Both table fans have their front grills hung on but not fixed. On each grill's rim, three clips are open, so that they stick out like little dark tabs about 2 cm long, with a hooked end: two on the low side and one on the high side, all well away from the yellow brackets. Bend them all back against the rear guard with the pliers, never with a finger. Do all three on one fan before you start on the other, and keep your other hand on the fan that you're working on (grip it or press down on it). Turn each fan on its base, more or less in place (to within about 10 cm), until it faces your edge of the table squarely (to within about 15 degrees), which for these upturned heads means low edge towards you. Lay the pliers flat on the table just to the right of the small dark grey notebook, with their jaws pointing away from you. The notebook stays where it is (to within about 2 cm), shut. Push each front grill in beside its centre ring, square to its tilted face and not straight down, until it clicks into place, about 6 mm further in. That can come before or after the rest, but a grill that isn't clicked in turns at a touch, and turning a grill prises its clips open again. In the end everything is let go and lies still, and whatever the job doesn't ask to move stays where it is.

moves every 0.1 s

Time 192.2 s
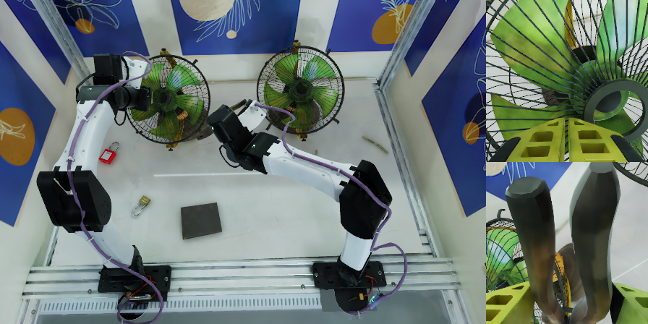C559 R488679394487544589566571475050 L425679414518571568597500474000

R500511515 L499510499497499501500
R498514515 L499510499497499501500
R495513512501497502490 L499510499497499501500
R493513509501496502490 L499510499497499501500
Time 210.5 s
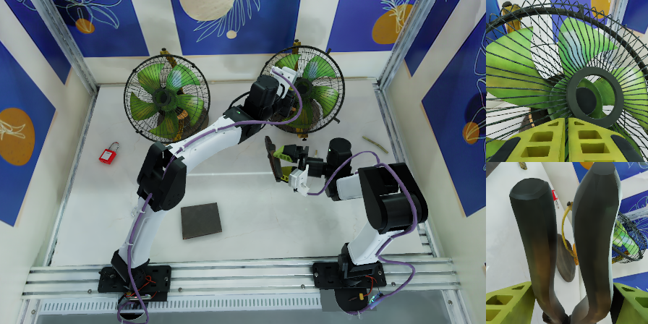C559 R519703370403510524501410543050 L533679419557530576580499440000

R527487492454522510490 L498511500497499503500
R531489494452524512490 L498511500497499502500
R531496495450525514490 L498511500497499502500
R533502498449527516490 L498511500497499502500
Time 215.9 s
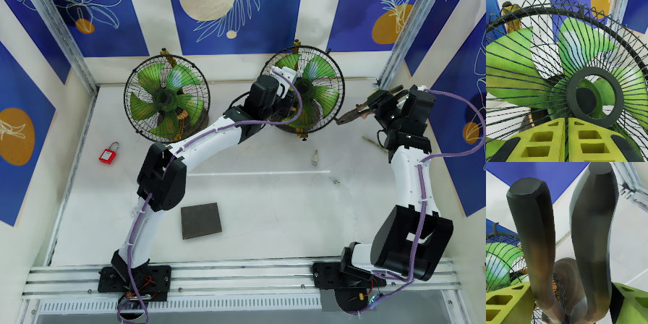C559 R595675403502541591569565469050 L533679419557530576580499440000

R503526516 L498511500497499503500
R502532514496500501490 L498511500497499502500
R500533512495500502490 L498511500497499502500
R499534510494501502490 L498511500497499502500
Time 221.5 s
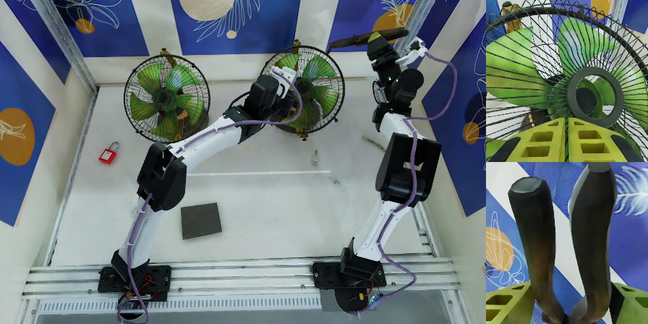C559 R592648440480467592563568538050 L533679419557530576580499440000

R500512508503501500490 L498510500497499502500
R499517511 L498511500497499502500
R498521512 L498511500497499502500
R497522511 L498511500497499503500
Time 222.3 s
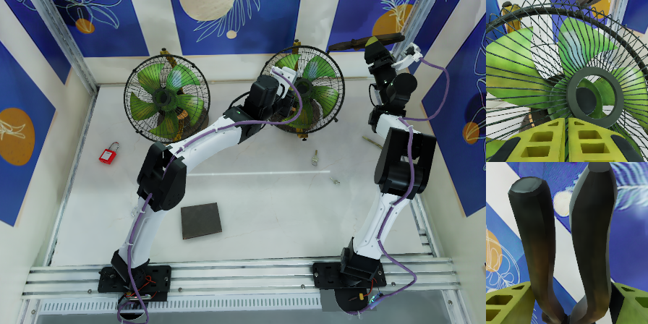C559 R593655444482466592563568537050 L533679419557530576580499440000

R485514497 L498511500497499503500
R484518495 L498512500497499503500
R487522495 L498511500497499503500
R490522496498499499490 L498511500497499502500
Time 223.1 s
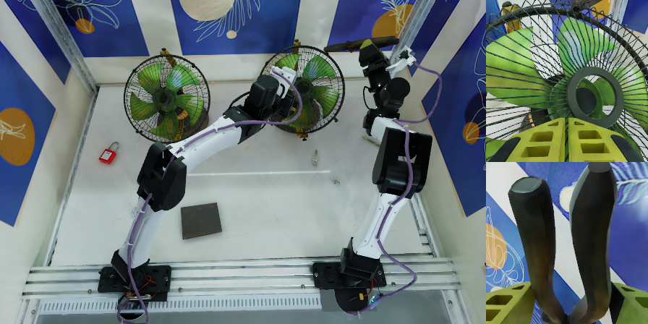C559 R590656443482464591562568539050 L533679419557530576580499440000

R495518502495498499490 L498511500497499503500
R501513507495498499490 L498511500497499502500
R512507515493499498490 L498511500497499502500
R521501522493501497490 L498511500497499502500
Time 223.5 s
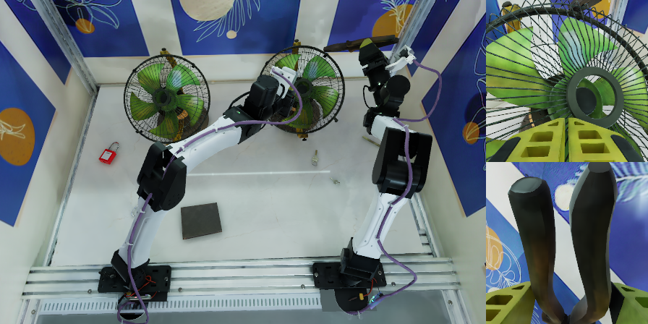C559 R591655445483466592562569537050 L533679419557530576580499440000

R534510512485509493490 L498511500497499503500
R545529499476516490490 L498511500497499503500
R546548474464521489490 L498511500497499503500
R544545450458523487490 L498511500497499502500
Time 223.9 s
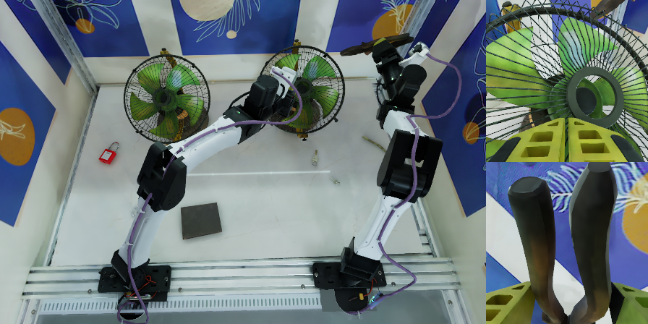C559 R605662444496489599570571510050 L533679419557530576580499440000

R529533424459519488490 L498511500497499502500
R517523412462514490490 L498511500497499502500
R500524409465509497490 L498511500497499503500
R488532412467506503490 L498511500497499503500
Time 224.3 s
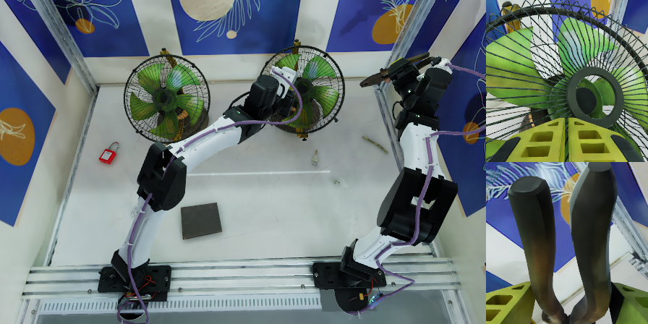C559 R611660418515520597573563475050 L533679419557530576580499440000

R474543431471502509490 L498511500497499503500
R464550448474499512490 L498511500497499502500
R464550470479497511490 L498511500497499502500
R464546485484495510490 L498511500497499502500
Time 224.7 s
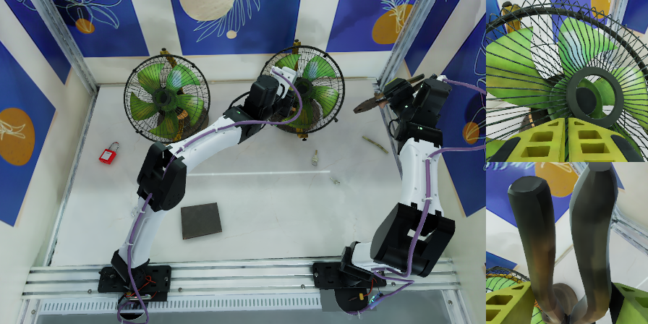C559 R604667403515540590568562461050 L533679419557530576580499440000

R469538492489495508490 L498511500497499503500
R476529494492496507490 L498511500497499503500
R482521495495496505490 L498511500497499503500
R484516496496496504490 L498511500497499502500
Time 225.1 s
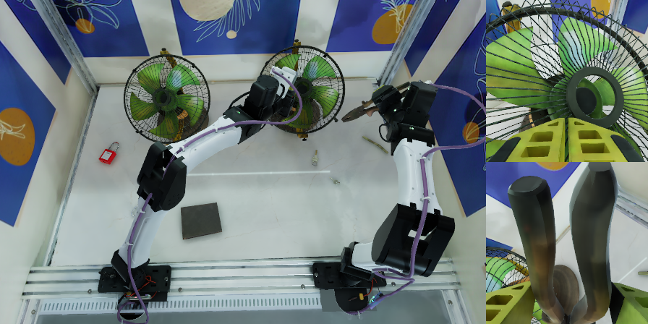C559 R598673402511547587566563458050 L533679419557530576580499440000

R487514496497496503490 L498511500497499502500
R488514496497496503490 L498511500497499502500
R490513496498497502490 L498511500497499503500
R490513496498497502490 L498511500497499503500
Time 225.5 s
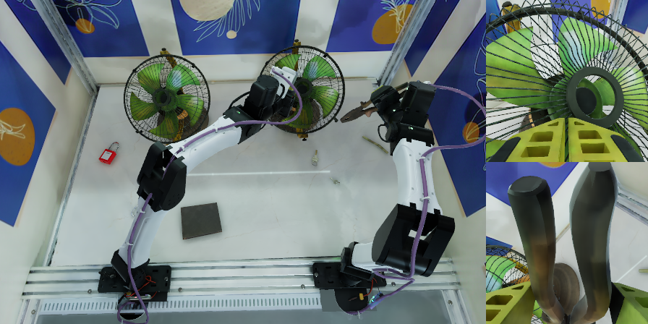C559 R598673402511548587565562457050 L533679419557530576580499440000

R490513496498497502490 L498511500497499503500
R490512496498496502490 L498511500497499502500
R491508497499497502490 L498511500497499502500
R494502499501497501490 L498511500497499502500
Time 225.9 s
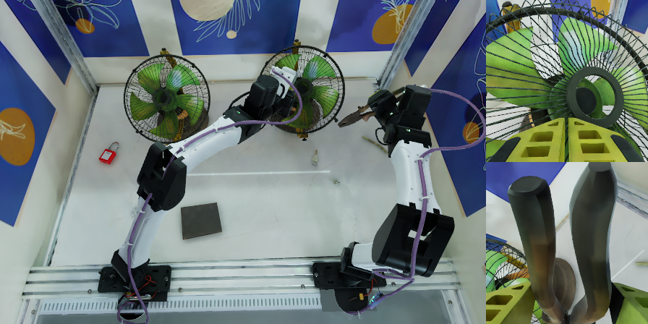C559 R597677401510551586565562456050 L533679419557530576580499440000

R495498500 L498511500497499503500
R497496500 L498511500497499503500
R497496502 L498511500497499503500
R498497502 L498511500497499502500
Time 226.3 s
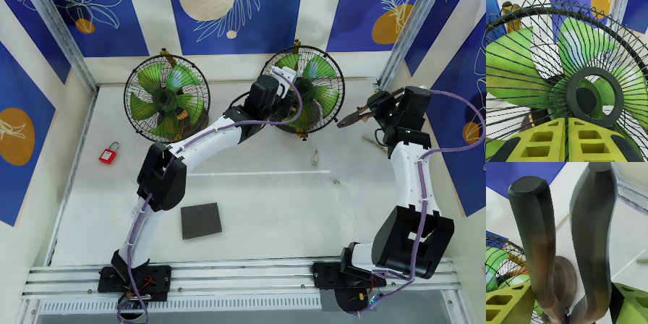C559 R596677401509550586565562457050 L533679419557530576580499440000

R499498502 L498511500497499502500
R500498502 L498511500497499502500
R500499501 L498511500497499503500
L498511500497499503500
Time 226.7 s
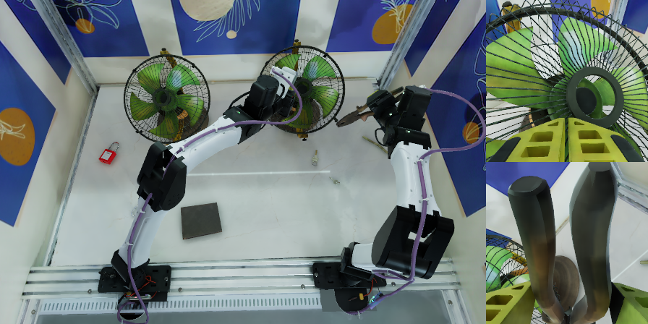C559 R595676401508549587565563458050 L533679419557530576580499440000

L498511500497499503500
L498511500497499502500
L498511500497499502500
L498511500497499503500
R500505502 L498511500497499503500
R499510505 L498511500497499502500
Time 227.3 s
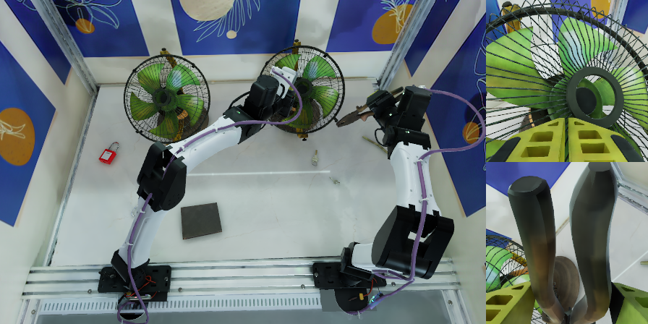C559 R595677401508549587565563458050 L533679419557530576580499440000

R499514507 L498511500497499502500
R499516509 L498511500497499503500
R501518511 L498511500497499503500
R502520513 L498511500497499503500
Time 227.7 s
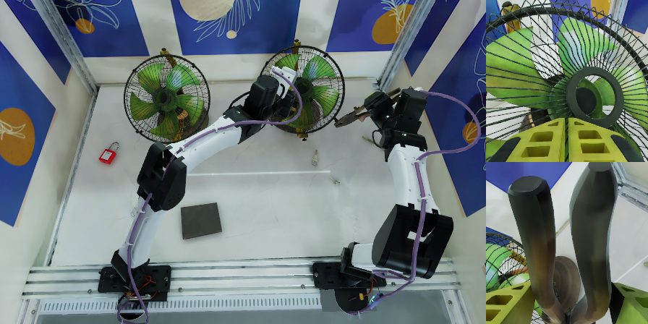C559 R594678402507547588566564461050 L533679419557530576580499440000

R502523514497501501490 L498511500497499502500
R501525513496501501490 L498510500497499502500
R499521511495502501490 L498511500497499502500
R498516510496502501490 L498511500497499503500
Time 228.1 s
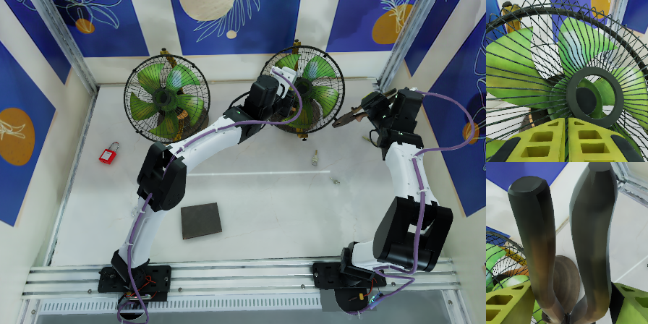C559 R593682405506548588567564461050 L533679419557530576580499440000

R496510510496503501490 L498511500497499503500
R497507511497503501490 L498511500497499503500
R499504511497504500490 L498511500497499502500
R502501511497504500490 L498511500497499502500
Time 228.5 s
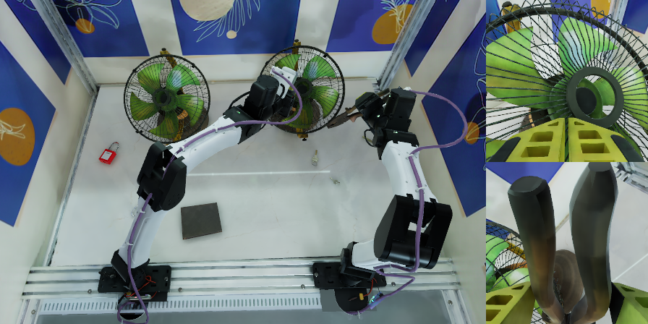C559 R590683406504549587567564461050 L533679419557530576580499440000

R503498511498504499490 L498511500497499502500
R502496511499503500490 L498511500497499503500
R502496511499503500490 L498511500497499503500
R502496511499503500490 L498511500497499503500
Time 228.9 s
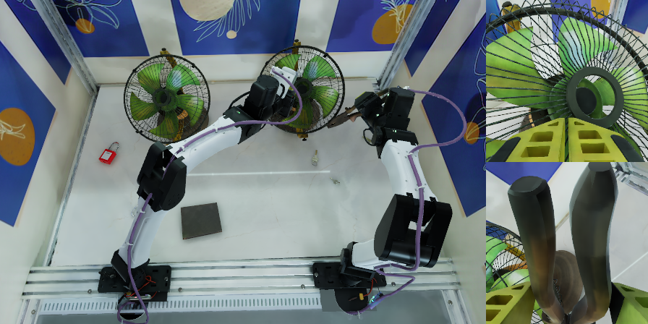C559 R590683406505550587567563460050 L533679419557530576580499440000

R502496511 L498511500497499502500
R502496510 L498511500497499502500
R502496510 L498511500497499503500
R502496510 L498511500497499503500
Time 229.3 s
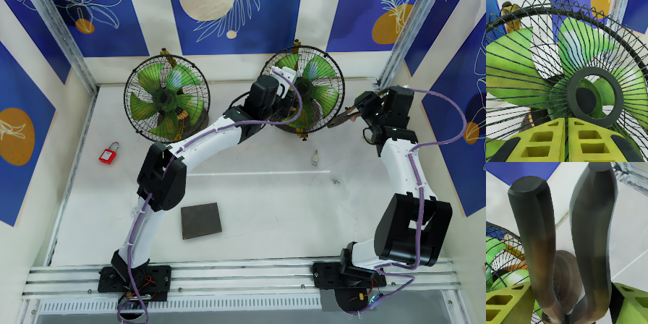C559 R590683407506551586567562459050 L533679419557530576580499440000

R503496510 L498510500497499502500
R502496508 L498511500497499503500
R501496505 L497510499497499503500
R500497503 L497509499497499503500
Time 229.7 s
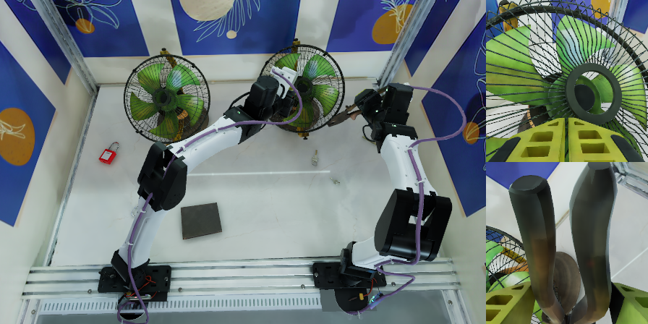C559 R590683408507552585566561457050 L533679419557529576580499440000

R500496502 L497509499497499503500
R500497502 L497509499497499503500
R500496502 L497509499497499503500
R500497502 L497509499497499503500
R499496502 L497509499497499502500
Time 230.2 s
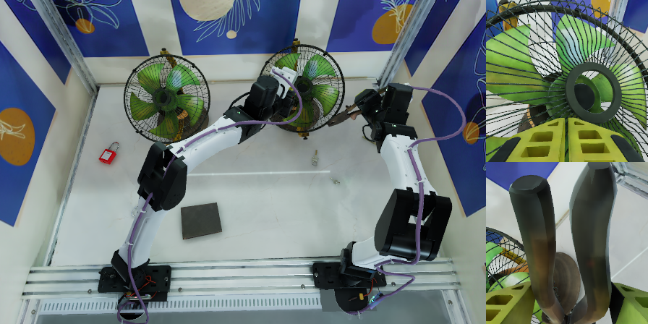C559 R591683408507552585566562457050 L533679419557530576580499440000

R499496502 L497508499497499502500
R500496502 L497508499497499502500
R500496502 L497508499497499502500
R500496502 L497508499498499502500
R500496502 L497508499498499502500
R500497502 L497508499498499502500
R500497501 L497508499498499502500
R500497501 L498507499498499502500
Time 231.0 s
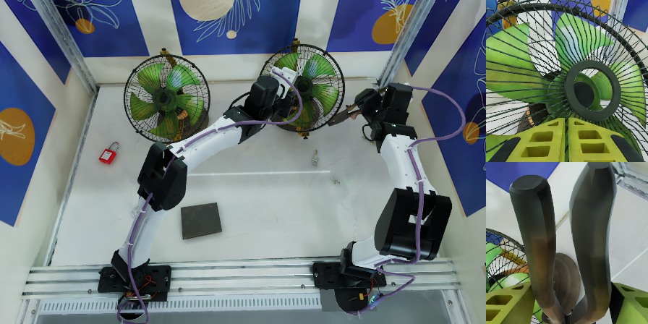C559 R591683409508552585566562457050 L533680419557530576580499440000

R499497500 L498507499
R499497500 L498507499
R504498498501497500490 L498509499
R508499495502495500490 L498512499
R513500495502496500490 L498512499
R515502495501496500490 L498512499
R514506496499497499490 L498511499
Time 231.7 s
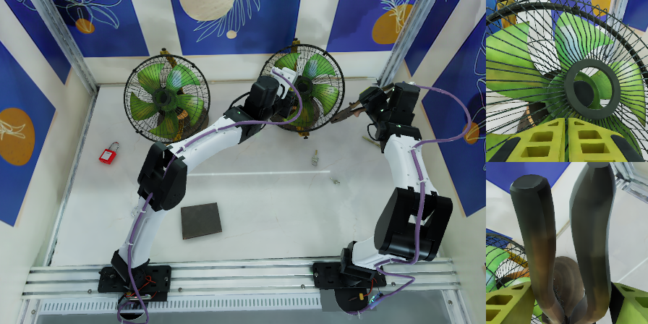C559 R593681409505548588566565461050 L533680419557530576580499440000

R514509498497499498490 L498511499
R511513500496500498490 L498511499
R509515501495500498490 L498511499
R508516502495501498490 L498511499
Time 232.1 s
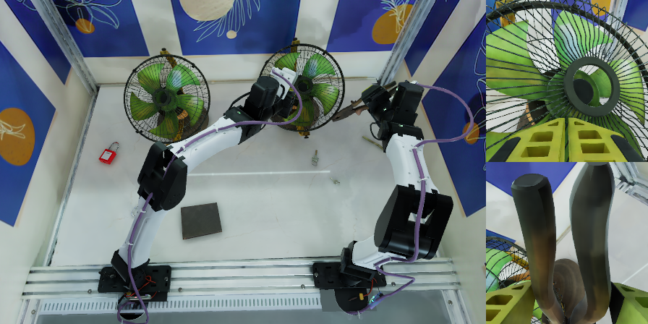C559 R594680410504546589565566463050 L533680419557530576580499440000

R506518502495501498490 L498510499
R504517501494501498490 L498509499
R503517500493501498490 L498509499
R500514499493501498490 L498508499
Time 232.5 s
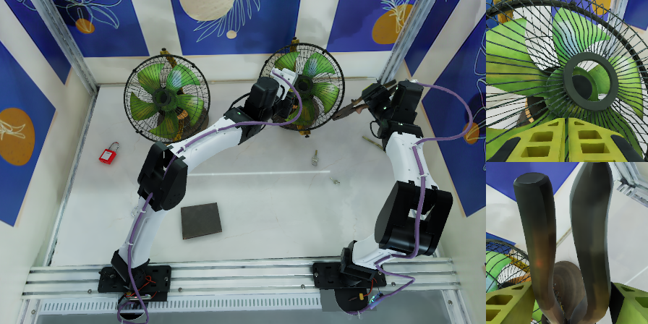C559 R595681412504546589565566463050 L533681419557531576580500440000

R497512498493500498490 L498507499
R495511498493500498490 L498507499
R494510498493500499490 L498507500
R493509498493500499490 L498506499
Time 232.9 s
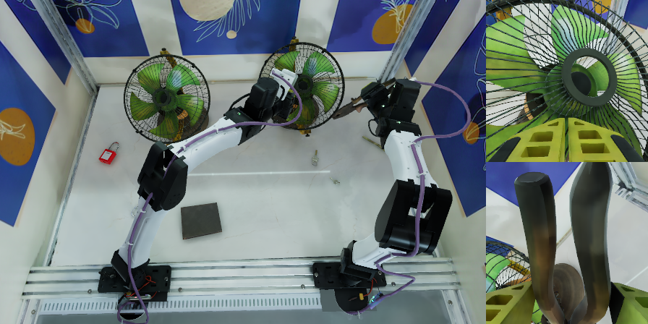C559 R595680413507546589566564461050 L533681419557531576580500440000

R492508497493499500490 L498505499
R491507497494498501490 L499505499
R490505497494497501490 L499504499
R490505497495497501490 L499504499
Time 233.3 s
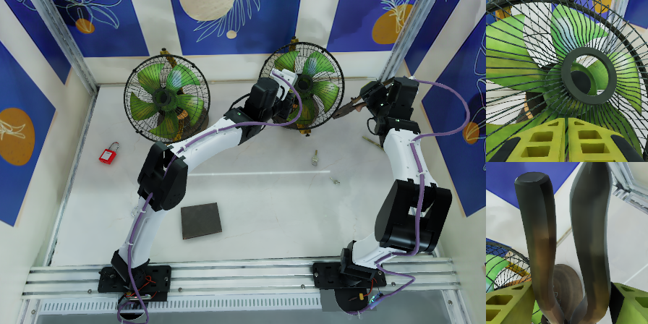C559 R595680413509547588566563460050 L533681419557531576580500440000

R490506497495497501490 L499504499
R490506497496497502490 L499504500
R490506497496496502490 L499504499
R490506497496496502490 L499504499
R490506497496496502490 L499504500
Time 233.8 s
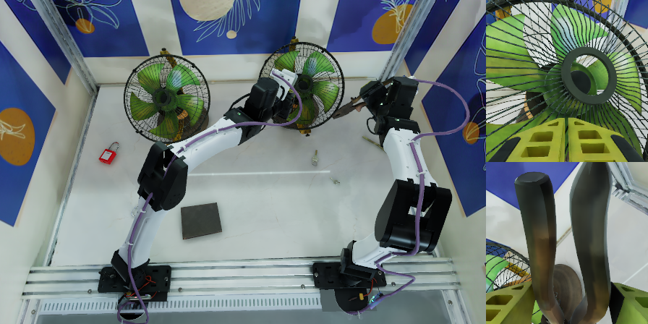C559 R595680414509547588566563459050 L533681419557531576580500440000

R490506497496496502490 L499504499
R491506497496496502490 L499504499
R491506496496496502490 L499504499
R491506496497497502490 L499504500
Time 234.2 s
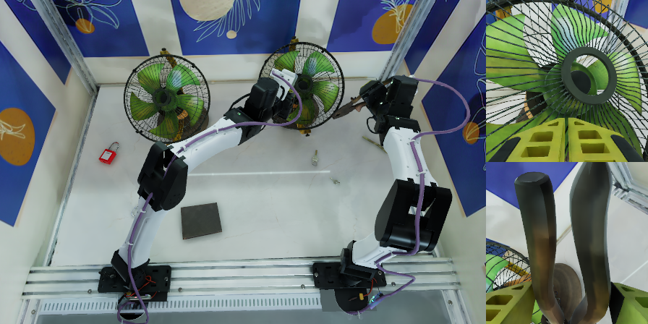C559 R594680414509548587566562459050 L533681419557531576580500441000

R492506497497497502490 L499504499
R493506497497497502490 L499504499
R494505497498497502490 L499504499
R495505497498498501490 L500504499
